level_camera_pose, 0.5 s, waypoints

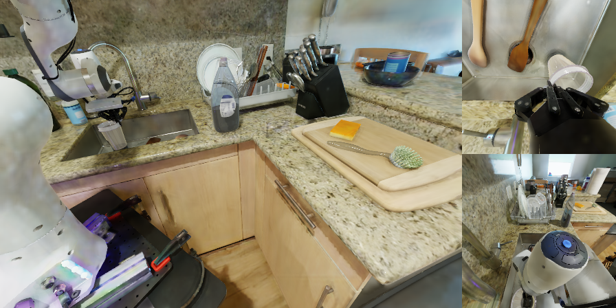R -590 361 887, -9 96 27, -95 0 -32, 6. Camera 516, -4 55 84, 100 7 0
R352590472491596527405500468006

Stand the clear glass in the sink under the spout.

R352593473490595529405500469000
